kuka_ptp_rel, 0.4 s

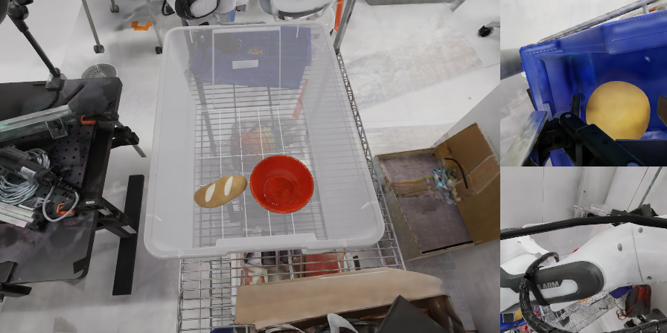R joints 11 65 25 -70 -16 126 140, 626 374 47, -14 12 -98, 94 -29 -17, 76. Camera 719 -352 708, 1 45 -89, 100 -3 0

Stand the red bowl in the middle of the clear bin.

PTP_REL {A1 -0.82, A2 -3.51, A3 0.80, A4 -1.80, A5 0.57, A6 -1.96, A7 0.14}
GRIP(75.2)
